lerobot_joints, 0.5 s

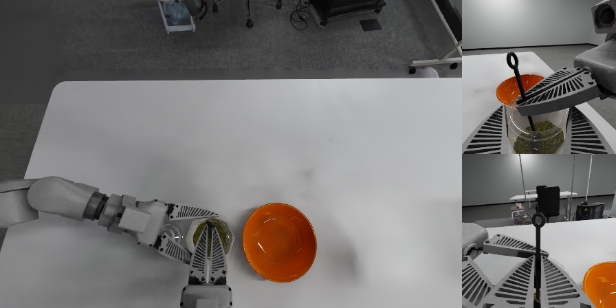R joints -58 -50 -55 -96 29 18 3, 360 19 148, 58 74 -35, 76 -64 -9, 7. L joints 80 24 12 -93 -1 -15 -34, 345 11 133, 54 -76 -37, -82 -58 0, 104. Camera 396 -17 705, 21 27 -94, 78 -63 0
{"right_j1.pos": -57.9, "right_j2.pos": -49.7, "right_j3.pos": -55.2, "right_j4.pos": -96.2, "right_j5.pos": 29.4, "right_j6.pos": 18.5, "right_j7.pos": 2.8, "right_grip.pos": 6, "left_j1.pos": 80.2, "left_j2.pos": 23.8, "left_j3.pos": 12.5, "left_j4.pos": -92.6, "left_j5.pos": -1.4, "left_j6.pos": -14.6, "left_j7.pos": -33.6, "left_grip.pos": 87}

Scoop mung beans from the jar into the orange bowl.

{"right_j1.pos": -53.5, "right_j2.pos": -56.6, "right_j3.pos": -52.7, "right_j4.pos": -113.7, "right_j5.pos": 42.3, "right_j6.pos": -7.8, "right_j7.pos": -0.5, "right_grip.pos": 1, "left_j1.pos": 80.2, "left_j2.pos": 23.8, "left_j3.pos": 12.5, "left_j4.pos": -92.6, "left_j5.pos": -1.4, "left_j6.pos": -14.6, "left_j7.pos": -33.6, "left_grip.pos": 83}
